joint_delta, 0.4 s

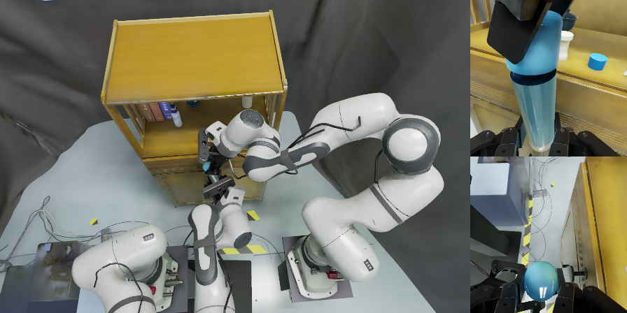R joints -62 40 97 -150 -44 155 -19, 327 67 100, 2 46 -89, 100 -3 1, 39. L joints 21 -75 -121 -160 -33 166 -95, 331 56 -7, 86 27 -43, 34 -94 10, 34. Camera -138 -15 1081, 46 -2 -89, -8 -100 -2

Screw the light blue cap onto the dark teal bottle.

R538485516548526400483517 L500499500500500501500466
